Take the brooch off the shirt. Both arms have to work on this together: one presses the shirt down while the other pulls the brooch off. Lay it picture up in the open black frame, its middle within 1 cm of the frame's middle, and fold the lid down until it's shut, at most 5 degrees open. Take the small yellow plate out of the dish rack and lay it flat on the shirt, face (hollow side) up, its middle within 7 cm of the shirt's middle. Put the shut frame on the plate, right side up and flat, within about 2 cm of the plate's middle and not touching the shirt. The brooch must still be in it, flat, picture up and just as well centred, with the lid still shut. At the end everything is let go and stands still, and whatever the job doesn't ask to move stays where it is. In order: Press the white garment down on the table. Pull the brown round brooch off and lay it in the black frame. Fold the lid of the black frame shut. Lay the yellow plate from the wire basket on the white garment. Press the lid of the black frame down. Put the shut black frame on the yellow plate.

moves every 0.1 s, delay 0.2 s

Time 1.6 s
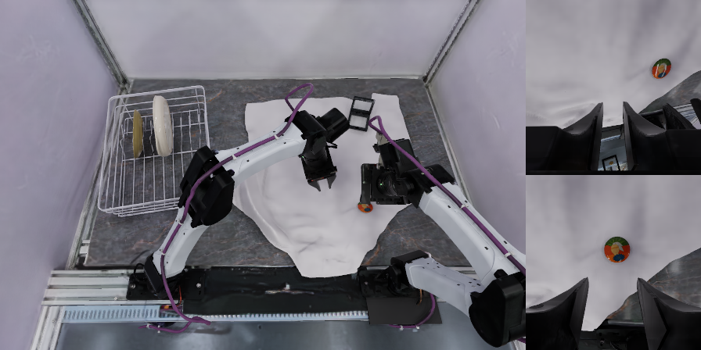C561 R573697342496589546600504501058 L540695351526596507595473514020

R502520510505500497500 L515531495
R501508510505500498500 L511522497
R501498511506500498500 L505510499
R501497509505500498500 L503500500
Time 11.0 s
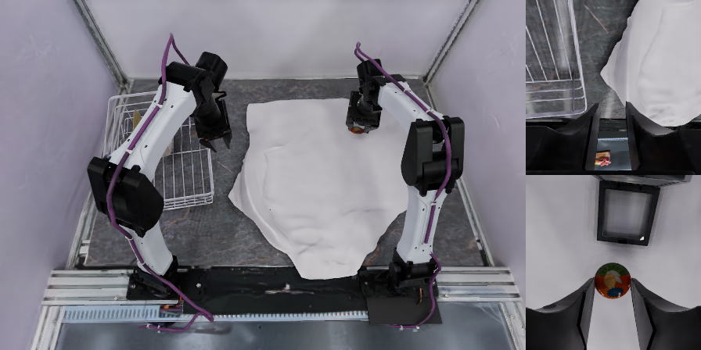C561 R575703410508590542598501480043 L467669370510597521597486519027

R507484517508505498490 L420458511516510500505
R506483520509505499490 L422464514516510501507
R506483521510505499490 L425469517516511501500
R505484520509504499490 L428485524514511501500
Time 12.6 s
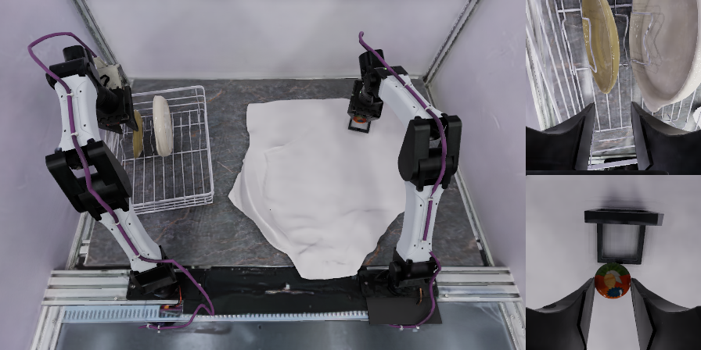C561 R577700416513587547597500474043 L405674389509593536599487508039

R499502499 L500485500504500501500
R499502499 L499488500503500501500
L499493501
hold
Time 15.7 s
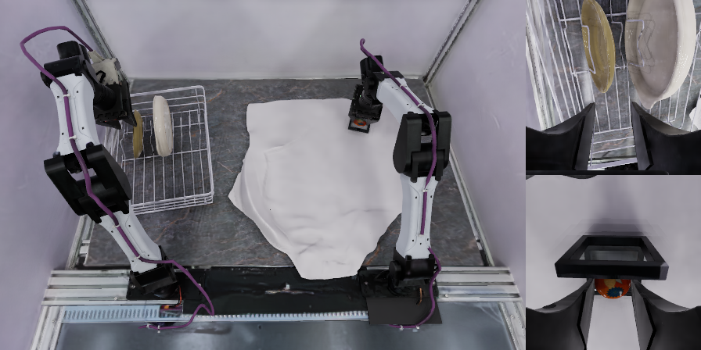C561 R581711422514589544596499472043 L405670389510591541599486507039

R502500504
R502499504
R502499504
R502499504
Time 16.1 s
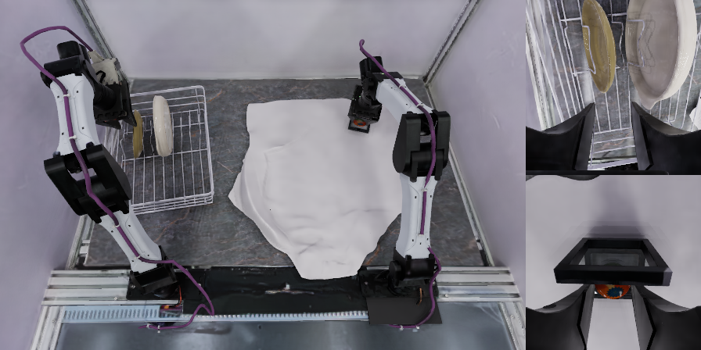C561 R581712423514588545596499472043 L405670390509591541599487507039

R502499504
R501500502
R501500501
hold
hold
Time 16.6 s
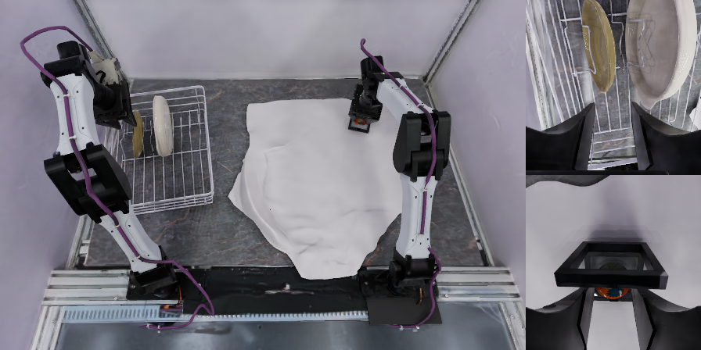C561 R582712424514588546596500472043 L405670390509591541599487507039

hold
hold
R500501499500500500514
R500501499500500500510
R500501499500500500509
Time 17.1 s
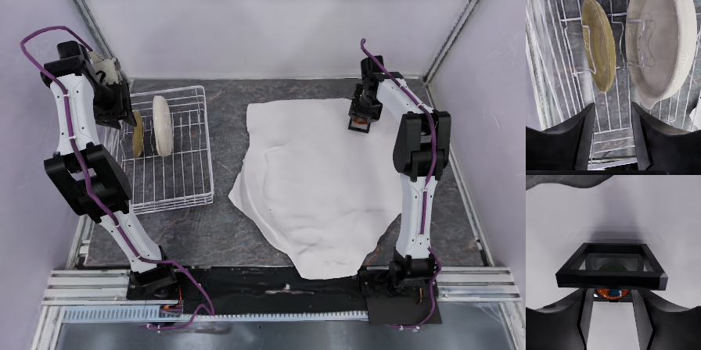C561 R582712424514588546596500472043 L405670390509591541599487507039

hold
hold
hold
R500490498
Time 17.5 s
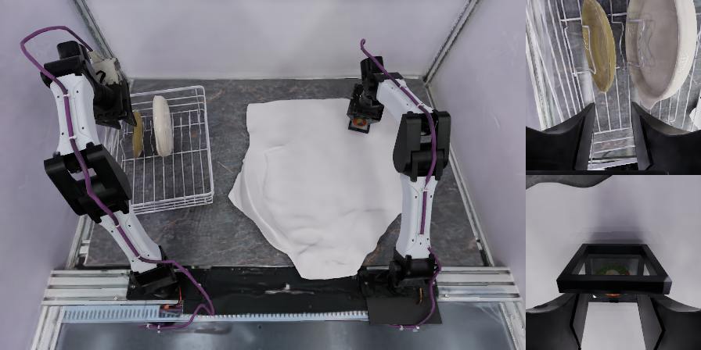C561 R582712424514588546596500472053 L405670390509591541599487507039

R500481497
R499467495
R498454492
R497438491
R496427491
R496436492503500501500
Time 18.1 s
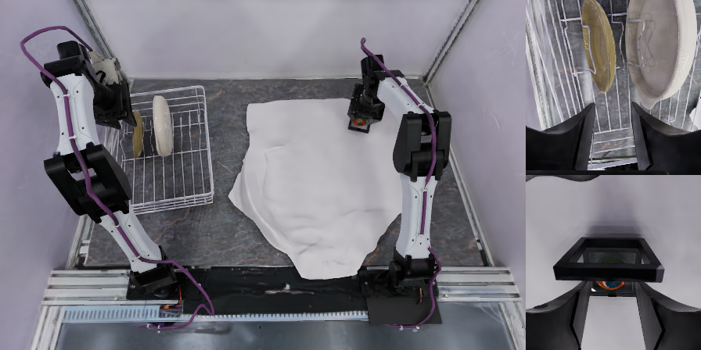C561 R582710422514589544596499472053 L405670390509591541599487507039

R497449493503500501500
R497467492
R497478493
R496479496
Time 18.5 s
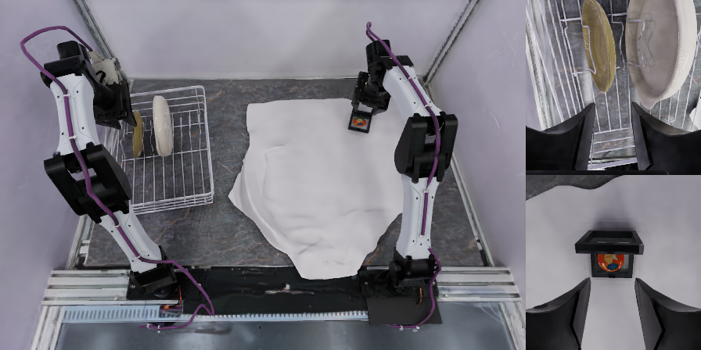C561 R582698422514588545596499472053 L405670390509591541599487507039

R497478498503501501500
R497479500504501501500
R498481501504501501500
R498485502504501501500
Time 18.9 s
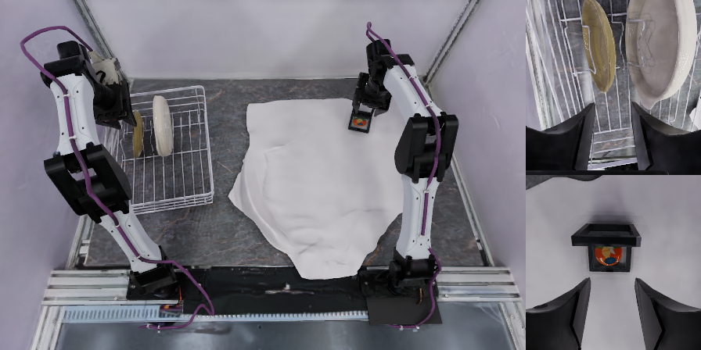C561 R582697420514589543596498472053 L405670390509591541599487507039

R498493502
R498501501
R498505500
R498506500
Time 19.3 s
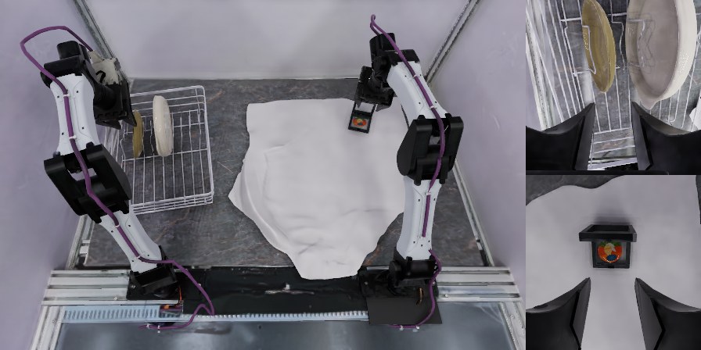C561 R582691420514587547596500471053 L405670390509591541599487507039

R499506500
R499506500
R500506500
R500506500
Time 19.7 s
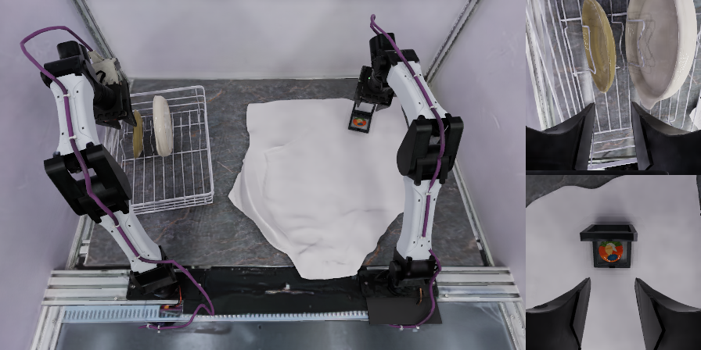C561 R582691421514587547596501471053 L405670390509591541599487507039

R500506500
R500504500
R500503500
R500503500
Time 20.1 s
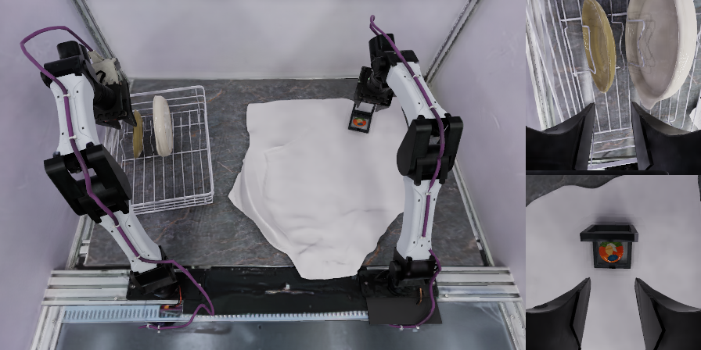C561 R582691421514587547596501471053 L405670390509591541599487507039

R500503500
R500503500
R501503500
R501503500
R504502515503500498500 L498510503501503498500
R507501530508500497500 L497519506502507495500
R508500534509500497500 L497523507502508494500
R512498543512500495500 L498530508501509492500
R515495547514500494500 L500533509500508492500
R516493544514500494500 L502528508501508493500
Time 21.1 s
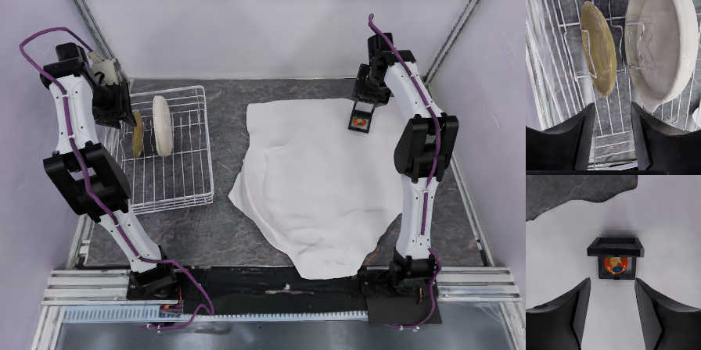C561 R581693426513585551596502471053 L404672391513590542599485503039

R514501534511500494500 L504527509501506495500
R515509523508500495500 L505527510501504496500
R514514514506501495500 L506528511501502497500
R513521507504501496500 L507531513501502497500
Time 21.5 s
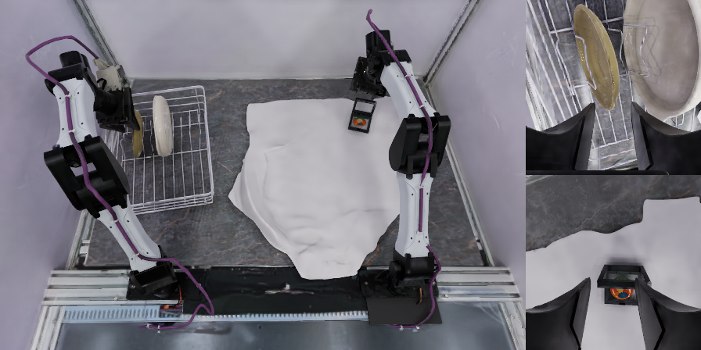C561 R582693436515580558596502473053 L404678393518589541598481499039

R510515492501501497500 L507525509501502497500
R506498484502501498500 L507517507501502497500
R503485480500501499500 L506510504501501497500
R500475481500501501500 L506508503
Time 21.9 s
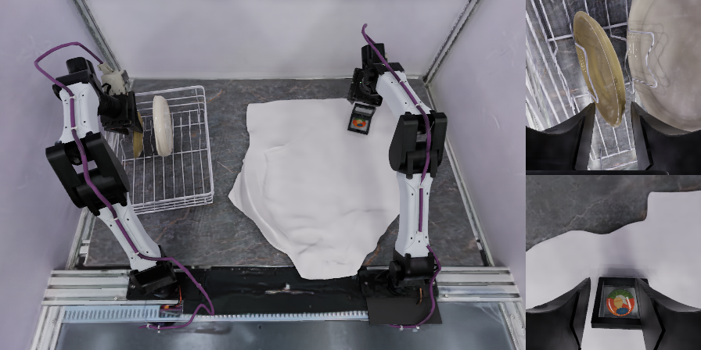C561 R582704436516580557596500473053 L404684395519589541598481498039

R500478482498501502500 L506508501500501497500
R498492475493501502500 L507508500499501497500
R498499476492501502500 L507508499499501497500
R496503478493501502500 L505505500
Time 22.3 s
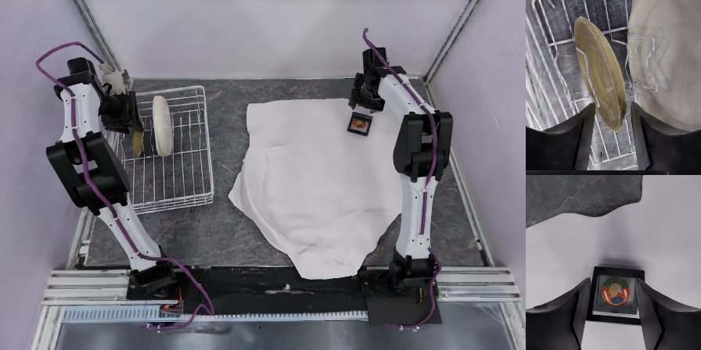C561 R583704429516583554596499472053 L404685396519589543598481497039

R495502480495500502500 L503504500
R495502482496500502500
R496497487498500503500
R496495490
